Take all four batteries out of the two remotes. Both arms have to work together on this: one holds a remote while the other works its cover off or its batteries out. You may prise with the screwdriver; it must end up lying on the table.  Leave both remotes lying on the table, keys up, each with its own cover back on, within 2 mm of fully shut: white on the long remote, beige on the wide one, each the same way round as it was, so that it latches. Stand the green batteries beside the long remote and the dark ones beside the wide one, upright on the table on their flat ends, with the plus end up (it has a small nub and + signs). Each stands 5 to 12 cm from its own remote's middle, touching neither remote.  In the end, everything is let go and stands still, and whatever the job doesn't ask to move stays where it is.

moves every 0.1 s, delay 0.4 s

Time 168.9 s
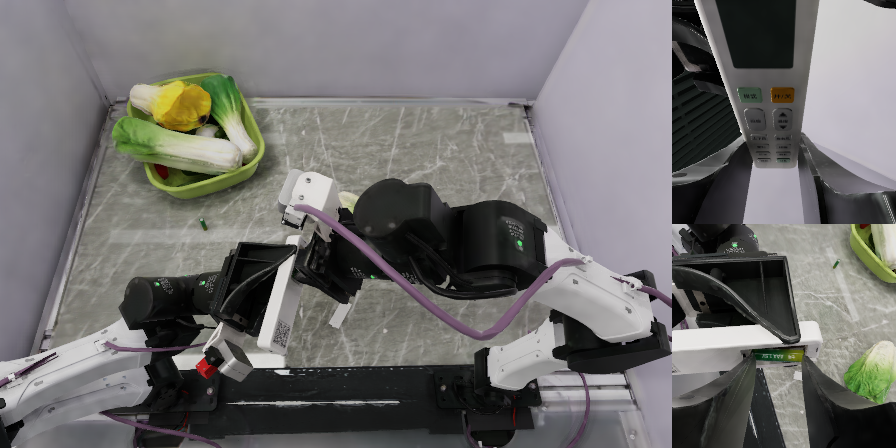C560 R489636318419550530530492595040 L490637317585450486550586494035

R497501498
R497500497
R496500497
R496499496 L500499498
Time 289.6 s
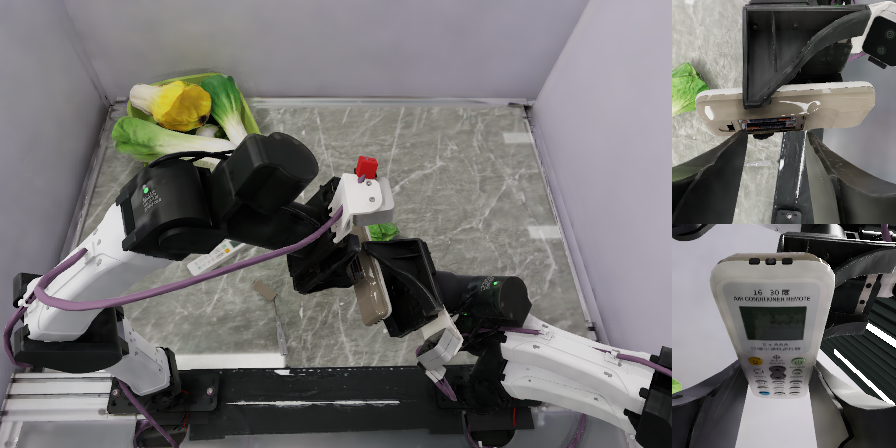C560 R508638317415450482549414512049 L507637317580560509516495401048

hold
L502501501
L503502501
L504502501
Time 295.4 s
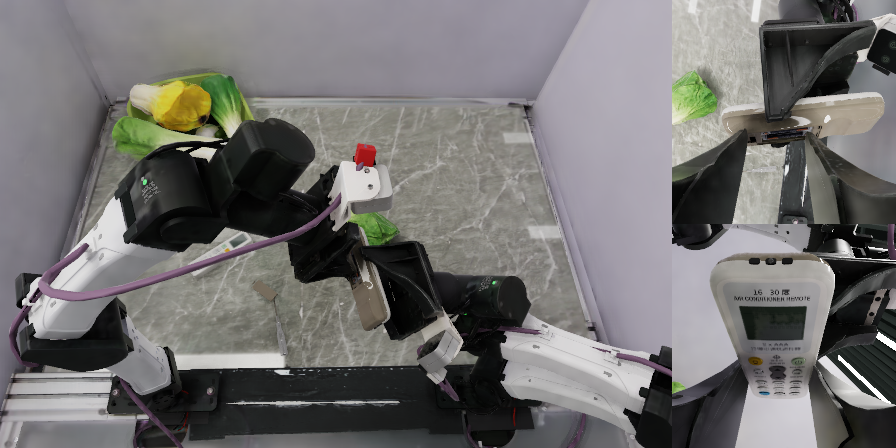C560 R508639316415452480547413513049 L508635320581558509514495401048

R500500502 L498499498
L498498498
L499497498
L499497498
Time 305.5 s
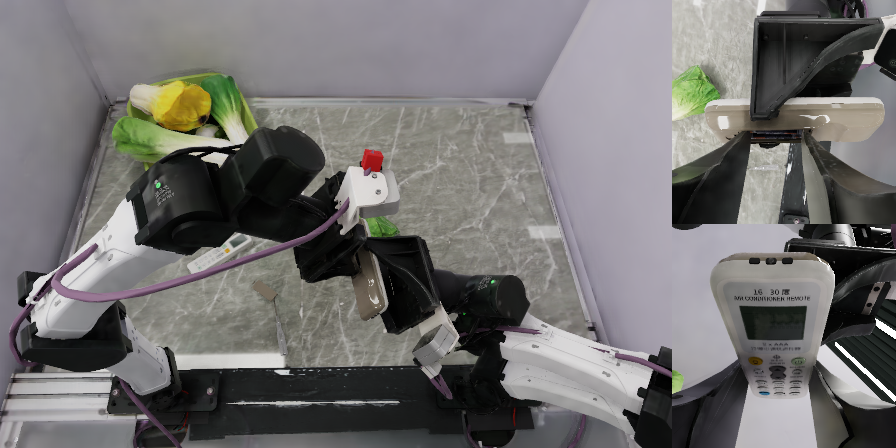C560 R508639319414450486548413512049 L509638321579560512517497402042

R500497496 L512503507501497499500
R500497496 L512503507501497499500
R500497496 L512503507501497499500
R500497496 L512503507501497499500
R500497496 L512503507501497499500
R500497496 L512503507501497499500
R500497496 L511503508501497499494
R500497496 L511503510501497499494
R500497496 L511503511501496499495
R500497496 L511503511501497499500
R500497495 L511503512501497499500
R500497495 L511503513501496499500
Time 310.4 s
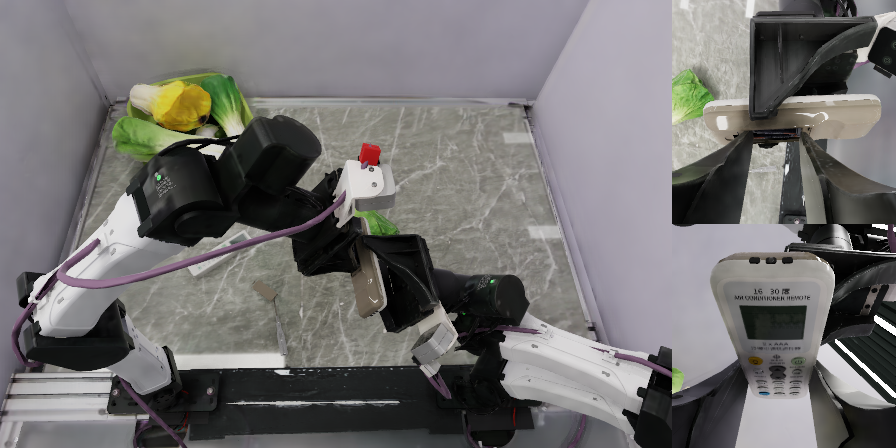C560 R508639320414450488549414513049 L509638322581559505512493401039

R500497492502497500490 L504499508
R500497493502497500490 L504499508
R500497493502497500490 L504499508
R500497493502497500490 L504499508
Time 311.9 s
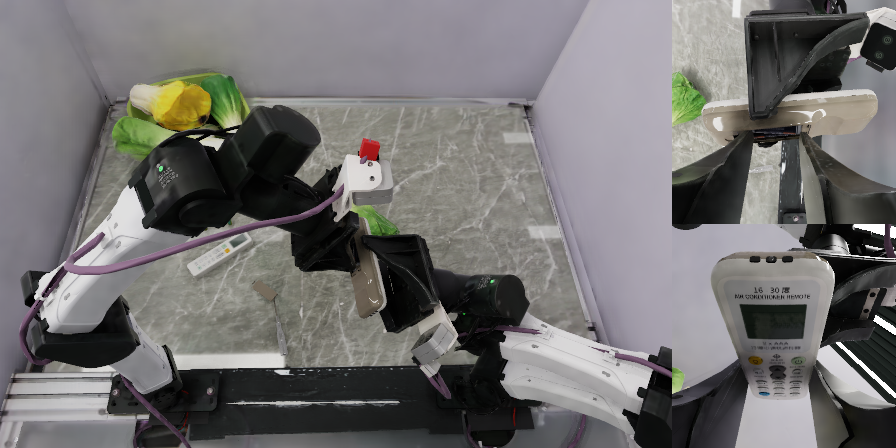C560 R508639320414450488549413513049 L508638321581559499507489401039

R500497495 L504499510503498499500
R500497496 L504499510503498499500
R500497496 L504499510503498499500
R500497496 L504499510503498499500
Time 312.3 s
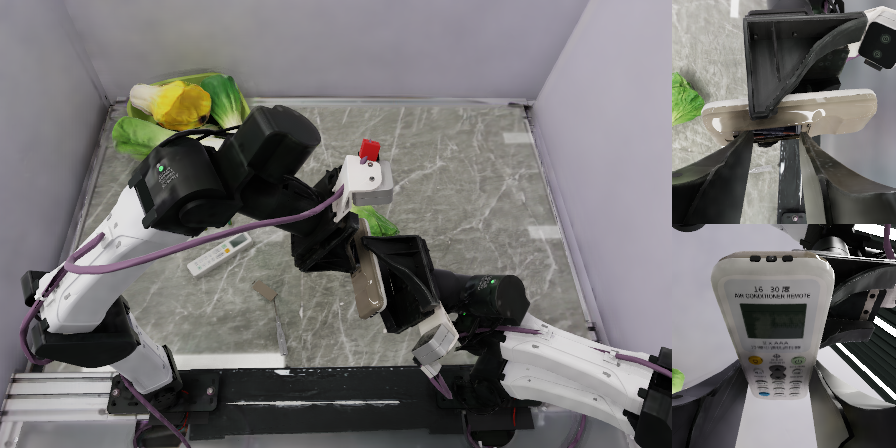C560 R508639320414450487548413513049 L508638321581559498506488401039

R500497496 L504499510503498499500
R500497496 L504499511503498499500
R500497497 L503499511503498499500
R500497497 L503499511503498499500
R500497497 L504499511503498499500
R500497497 L504499511503498499500
R500497498 L504499512503497499500
R500497498 L503499512503497499500
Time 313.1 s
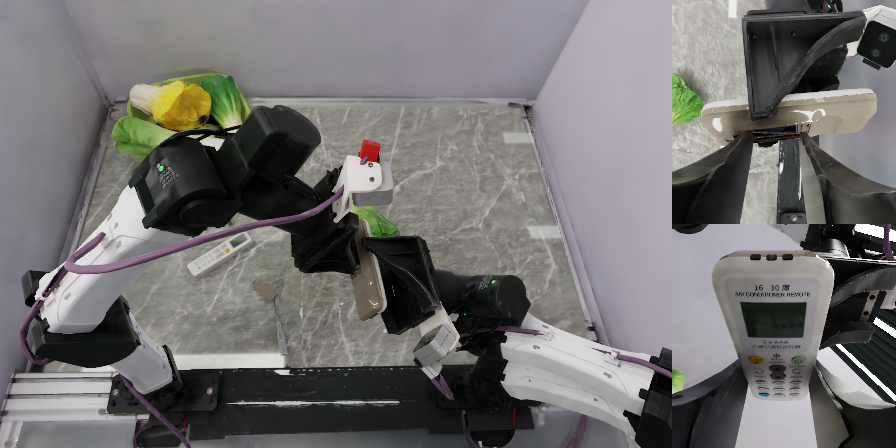C560 R508639319414451486548413513049 L508638321581559497505488401038

R500497498 L504499512503497499500
R500497498 L504499512503497499500
R500497498 L503499512504497499500
R500497498 L503499512504497499500
R500497498 L504500512504497499500
R500497499 L503499512503498499500
R500497499 L503499512502500499500
R500497499 L502499512501501499500
R500497499 L502499512501502499500
R500497499 L502499512501502498500
R500497499 L501499512501503498500
R500497502 L502499510
R500498502 L503500511
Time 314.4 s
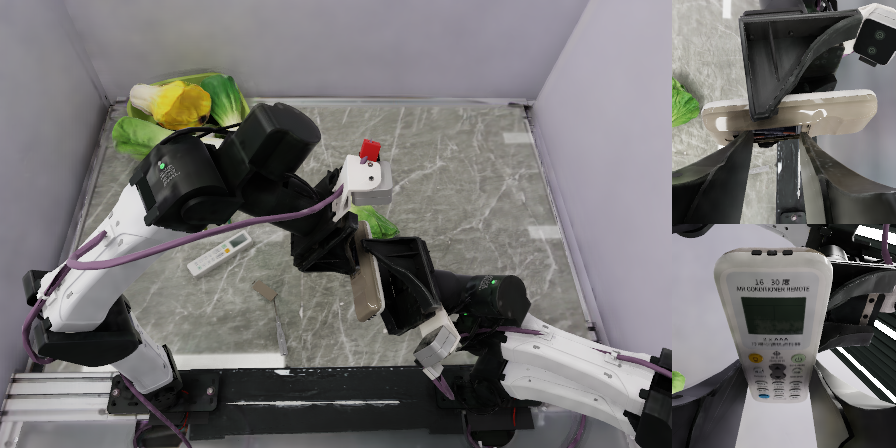C560 R508639319414451485548413512049 L508638320581558494503486401038

R500498502 L503500511504499500500
R500498502 L503500511504498500500
R500498503 L503500512504498500500
R500498503 L503500512504498499500
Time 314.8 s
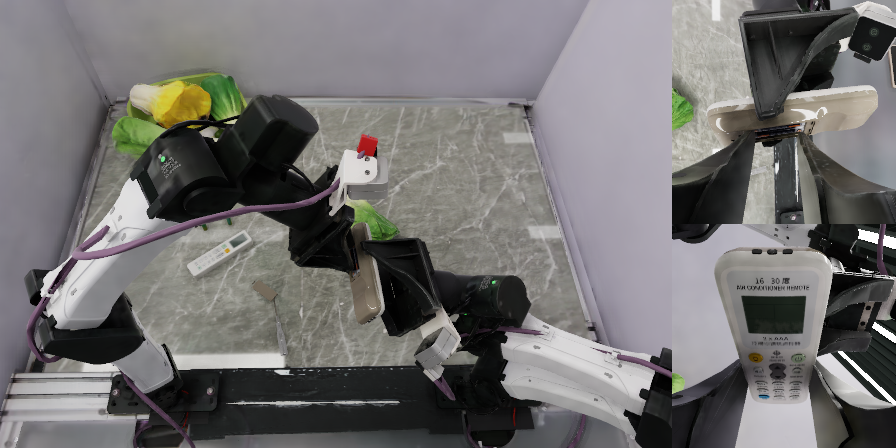C560 R508639318414451484547413512049 L508638321581557489499483401036

R500498503 L503500512504498499500
R500498503 L503500512504498499500
R500498503 L503500512504498499500
R500498503 L503500512504497499500
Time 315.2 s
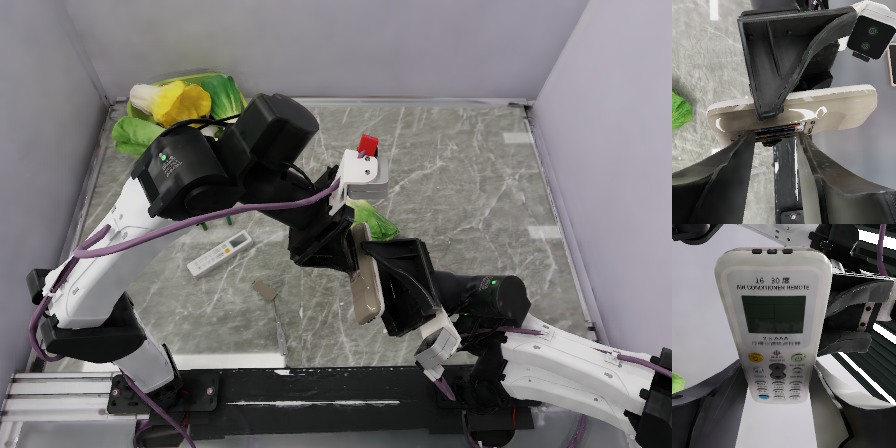C560 R508639318414451484547413512049 L508638321581557488498482402036

R501497502 L503500512504497499500
R501497502 L503500512504497499500
R502497502 L503500512504497500500
R501498502 L503500512504497500500
R501497502 L503500512504497499500
R501498502 L503501512504497500500
R500500502 L503502512504497500500
R501499502 L503502512504497500500
R501499502 L503502512504497500500
R501499502 L503502512504497500500
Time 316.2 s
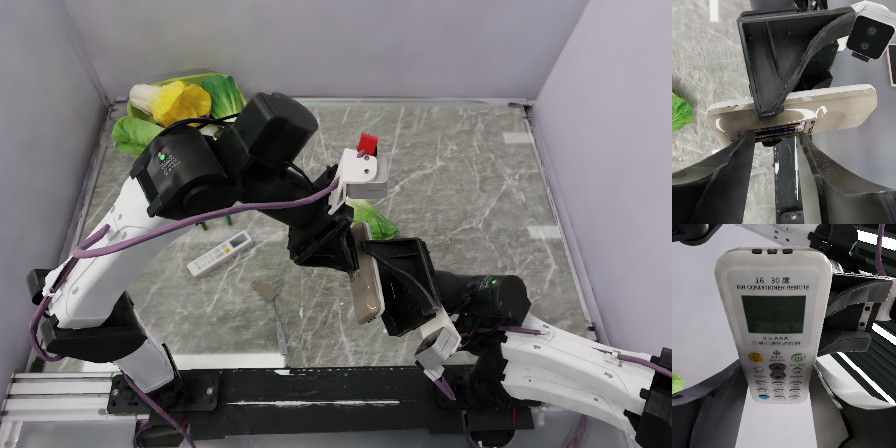C560 R508639318414451484548413512049 L508637321581557488498483402036

L503502511504497500500
L503501510503498500500
L503501508502498500500
L503501507
R500500498 L503501506
R500500498 L503501506
R500500498 L503501506
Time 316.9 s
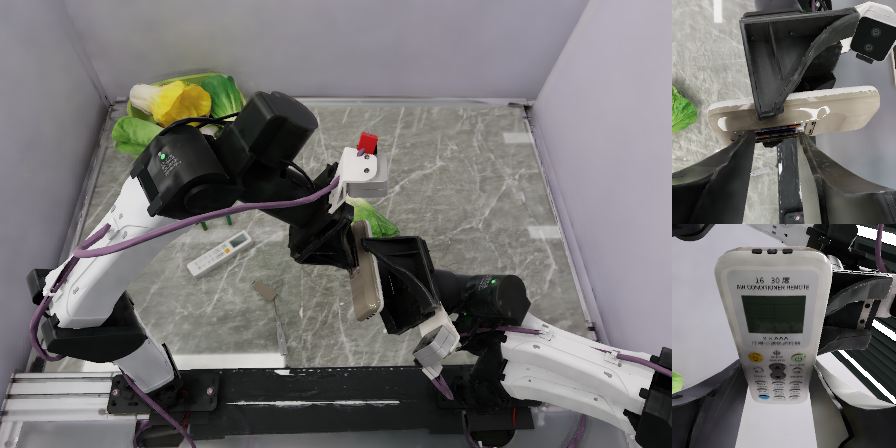C560 R508639319414450486548413512049 L508637322582557489498484401035

R500500498 L503501506
R500500498 L503501506
R500500498 L503501506
R500500497 L503501506
R500500497 L503501506
R500500498 L503501506
R500500498 L503501506
R500500497 L503501504
R500500497 L503501502
R500500497 L503500499502498500508
R500500497 L503500497502498500508
R500500497 L504501498503495500507
R500500496 L505502500504492501500
R500500496 L505502500505490501500
R500500496 L506502500505489501500
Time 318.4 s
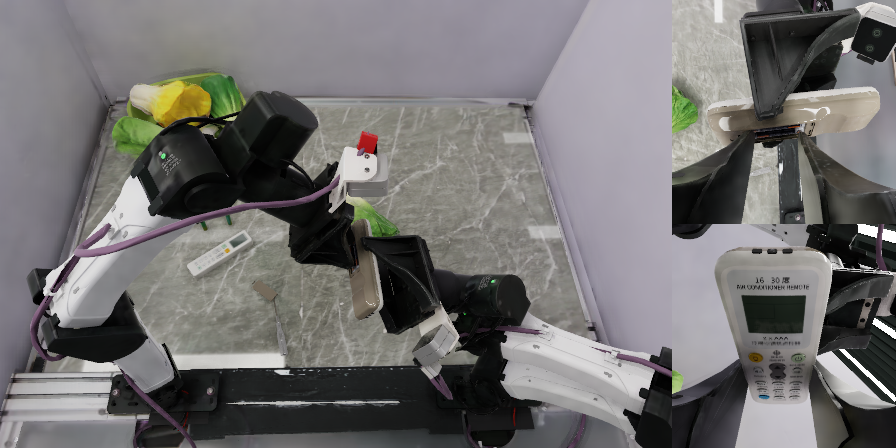C560 R508639319414450487548413512049 L508637321582557490498485401041

R500500497 L507503501503491501500
R500500497 L509504502500493500500
R500500496 L511505502499496500500
R500500496 L513506503498497500500
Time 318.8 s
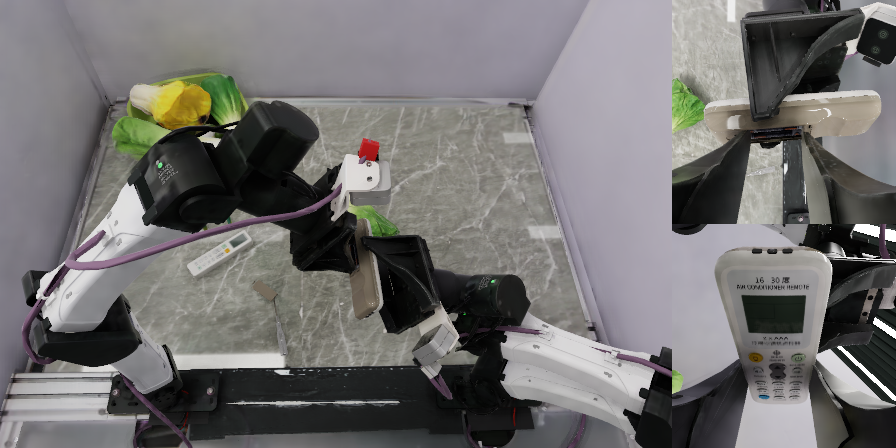C560 R508639319414450487548413512049 L508638321581558497503490401042

R500500496 L513506502
R500500496 L513505502
R500500496 L512505502
R500500496 L512504502
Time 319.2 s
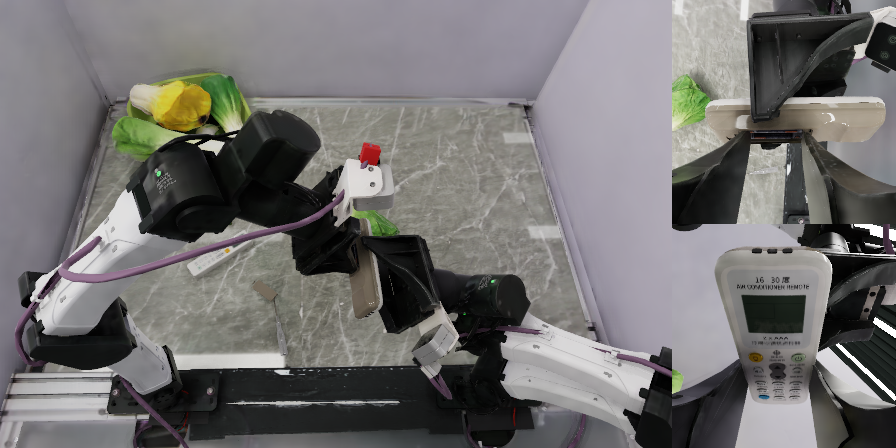C560 R508639319414450487549413512049 L509638321581558502507493401042

R500500496 L511503501
R500500496 L511504501
R500500496 L511503501
R500500496 L511504501
R500500496 L512504502
R500500496 L511504502
R500500496 L512504502
R500500496 L511504501
R500500496 L511504502
R500500496 L510503501500496499500
R500500496 L510503502501494500500
R500500496 L510504503501493500500
R500500496 L509504504501492501500
R500500497 L509504505501493500500
R500501498 L510505505500494500500
L510505504500495500494
L510505503500495500494
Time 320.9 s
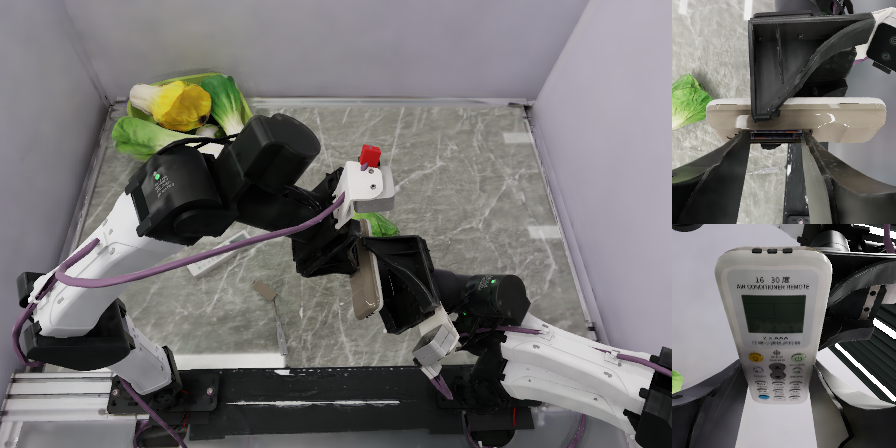C560 R508639319414450486549413512049 L509638321581558504509494401043

L510505502499496501494
L510505503499496501500
L509505504499496501504
L508503504499496500500
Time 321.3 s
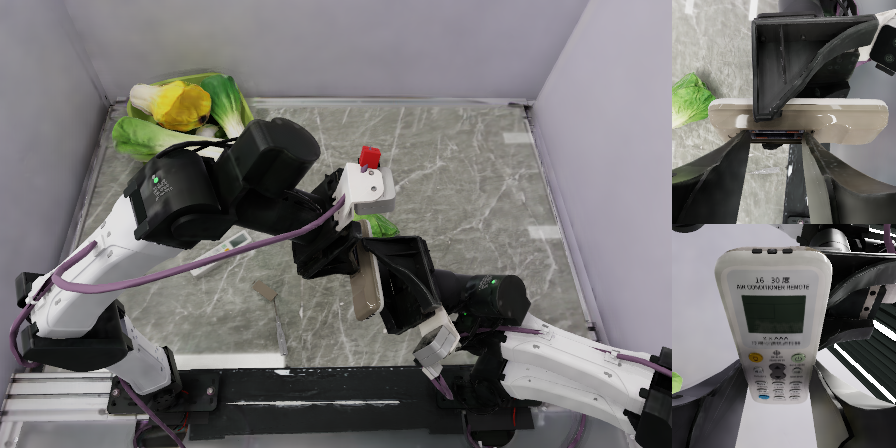C560 R508639319415450485549413512049 L509637321581558507511496401041

L507502503499496500500
L508503503499497500500
L508503503499497500500
L508503502499497500500
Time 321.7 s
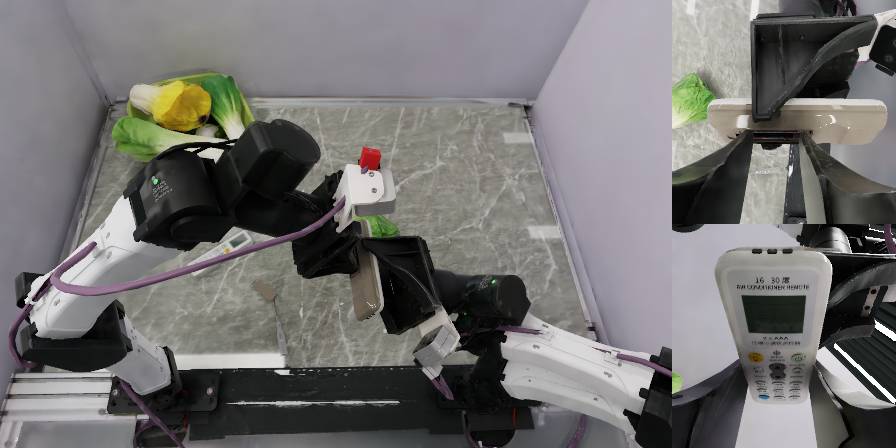C560 R508639319415450485549413512049 L509637321581558507512496401040

L508503502498497500500
L508503503498497500500
L508503503498497500500
L508503502498497500500
L507503502499497500500
L507502502499497500500
L508503502498497500500
L508504503498497500500
L508503503499497500500
L508503502499497500500
L508504503498497500500
L505502500498497500500
L502500498498497500500
L500500496498497500500
L498499494498497500500
L497499494498497501500
L496499493497499500506
L495498491496501500506
L494497489494504500506
L493496487493506500500
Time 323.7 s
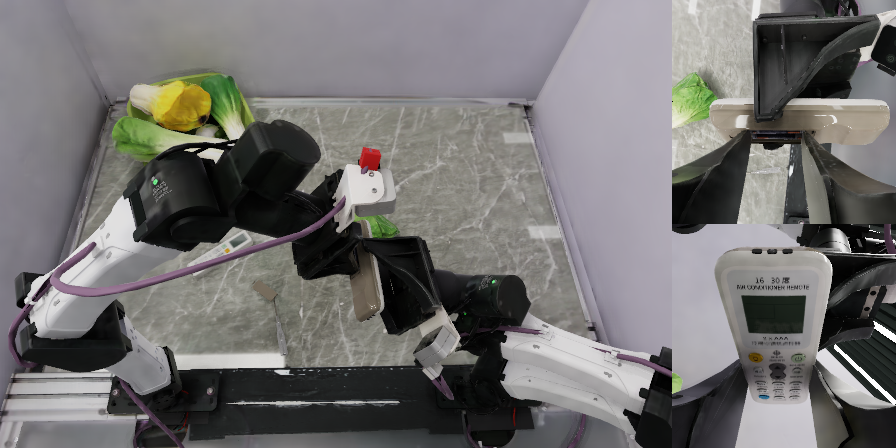C560 R508639318415450485548413512049 L509637321581558508512497401042

L492495485492508500500
L491494483492509500500
L491495485494507500500
L491495485495506500500
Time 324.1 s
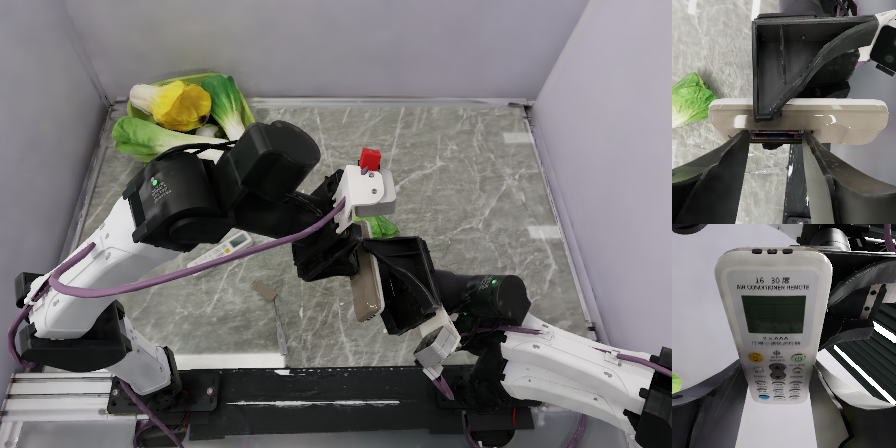C560 R508639318415450485548413512049 L509637320581558507512496401044

L491496485496505500500
L491496486496505500500
R499502500 L491496486496504501500
L491496486496504501500
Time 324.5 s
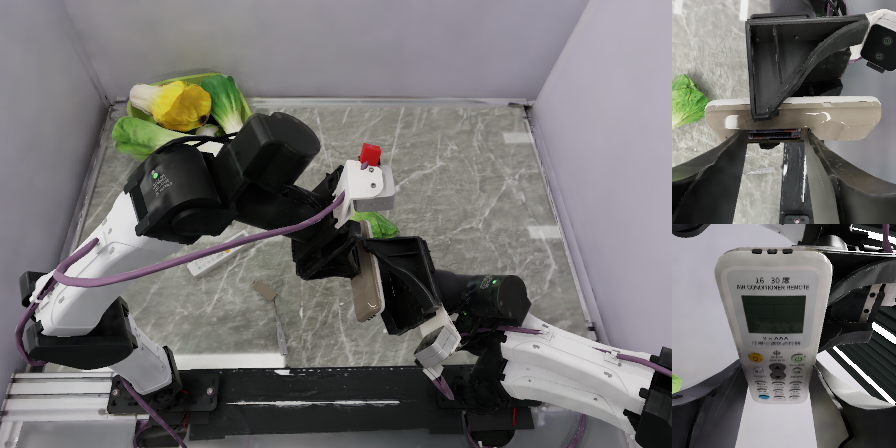C560 R508638318415450484549413512049 L509637320581558502508492401047

R499502501 L492496488496504501500
R500502503 L492497490497503500500
R500502505 L493498492
R500502506 L494498494
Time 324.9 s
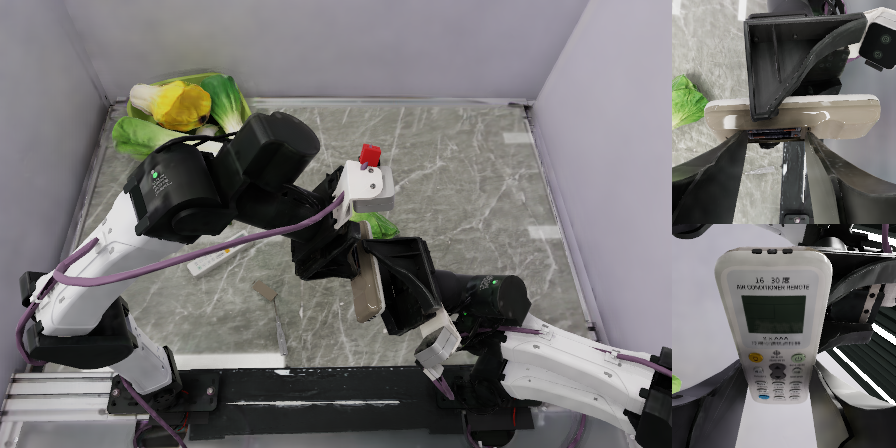C560 R508638318415450484549413512049 L509637319581558501507492401047

R500502507498502500490 L495498495
R500502507498502500490 L495498496
R500502507498502500490 L495499496
R500502506498502500490 L495498496
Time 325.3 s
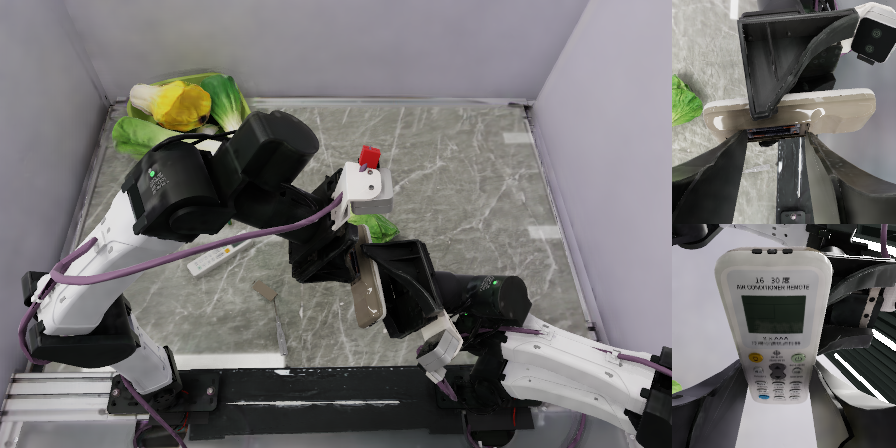C560 R508638316415451481548413511049 L508636318581559498505490401048

R501501505 L495499496
R501501504 L496500497
R501501504 L498502498
R500501504 L500504499
R501501503 L501505500
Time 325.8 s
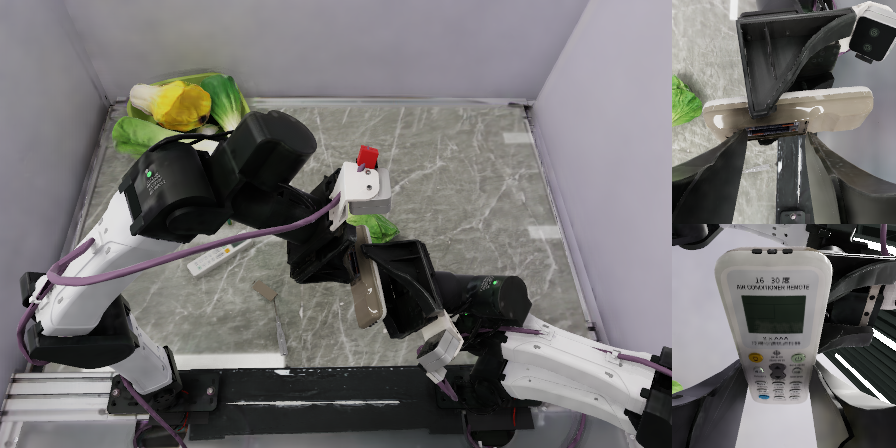C560 R508638316415451481548413512049 L507636317581558497504490401048

R501500503 L502505501
R501500502 L502504501
R500501503 L502502501
R500501502 L502501501
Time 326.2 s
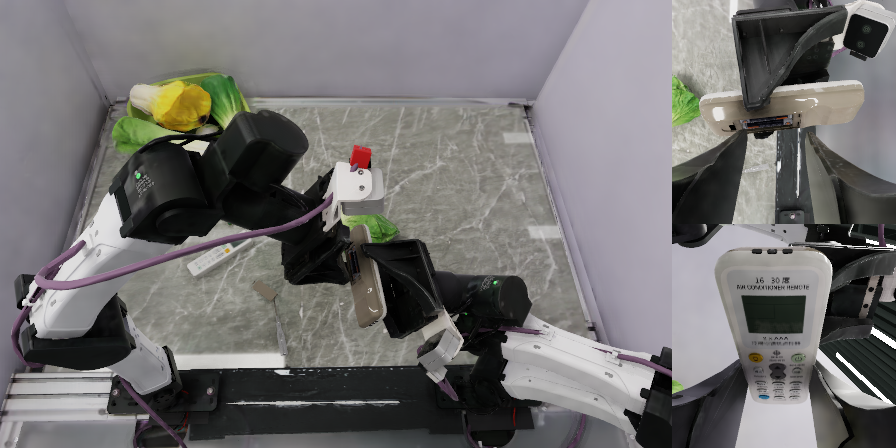C560 R508638316415451481548413512049 L506635317582557497504490401048

L502501501
L502501501
L502501501
R499502501 L502501501
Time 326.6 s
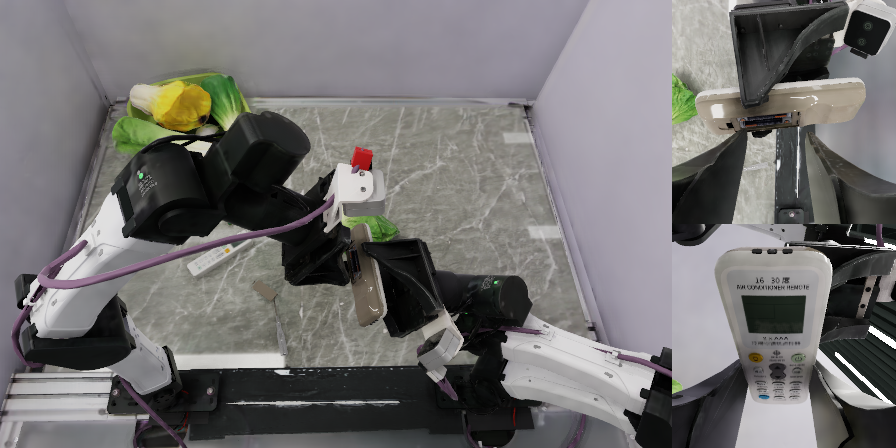C560 R508638317415450481548413512049 L506635317581558497504489401048

R499502500 L502501501
R499502500
hold
hold
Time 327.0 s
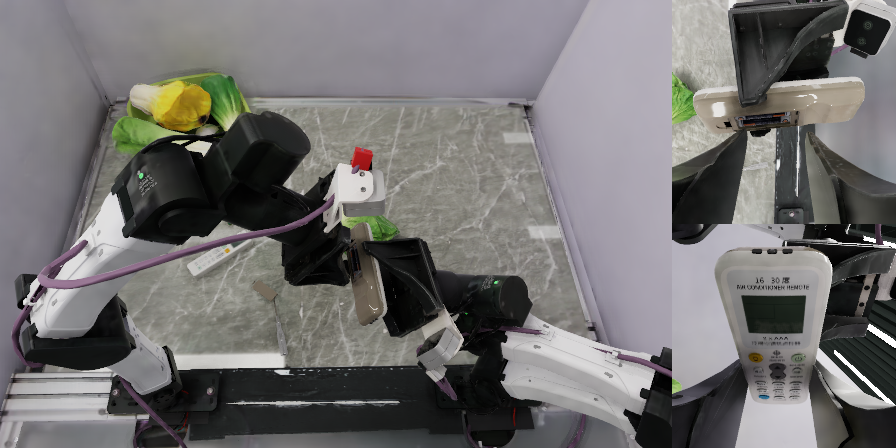C560 R508638317415450482549413512049 L506635317581558497504489401048

hold
hold
L501499501
L502499501
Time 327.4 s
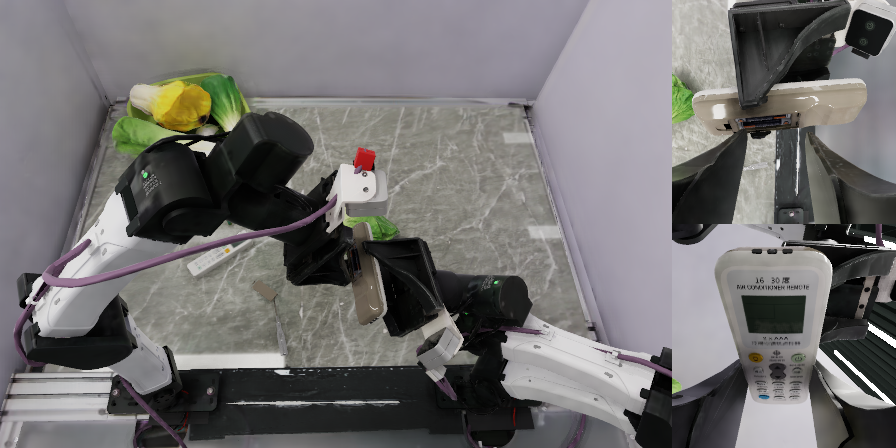C560 R508638317415450482548413512049 L507636317581559497504489401048

L503500502
L504500503
L504500503
L505500503
L505500502
L506500502
L508501502
L510502502
L512504502
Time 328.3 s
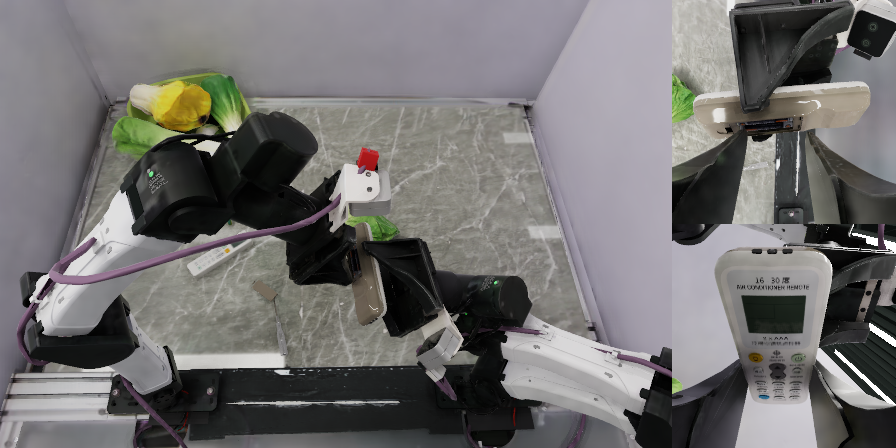C560 R508638317415450482548413512049 L507637317580559496504488401048

L513504502
L514504502
L517504503
L516503506
R500498499 L516503508
